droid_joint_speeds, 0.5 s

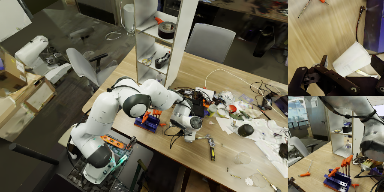R joints -14 37 -28 -117 59 147 25, 462 -396 144, 26 7 -96, 89 -40 21, 83. Camera -58 -324 1236, 48 26 -83, 49 -87 1

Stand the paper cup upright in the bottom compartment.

[-0.25, 0.22, 0.00, 0.19, 0.30, -0.20, 0.93, 0.00]
